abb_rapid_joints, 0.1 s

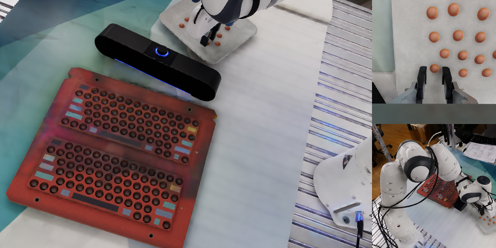R joints -19 21 -12 -138 11 158 26, 417 -260 27, 0 1 -100, -36 -93 -1, 24. Camera 385 415 733, 1 -50 -87, -93 -31 18
MoveAbsJ [-19.0,20.7,-11.5,-138.2,10.5,158.1,25.9], vmax, fine, tool0;
g_MoveTo 23.9;

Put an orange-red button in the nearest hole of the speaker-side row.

MoveAbsJ [-19.3,21.7,-11.2,-137.8,10.9,158.9,25.7], vmax, fine, tool0;
g_MoveTo 23.1;
